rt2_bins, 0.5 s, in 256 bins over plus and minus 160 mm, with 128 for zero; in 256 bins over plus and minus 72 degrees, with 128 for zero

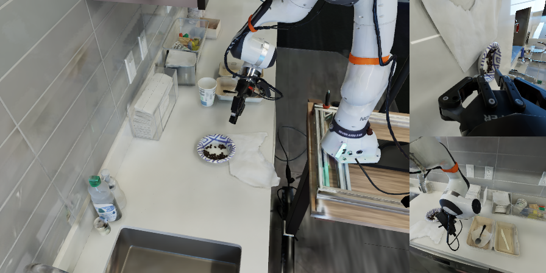R 432 2 89, 20 76 -62, 16 60 78, 28. Camera 355 932 994, 14 -66 -73, -98 -20 0

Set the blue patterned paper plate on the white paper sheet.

0 130 134 118 130 128 128 173
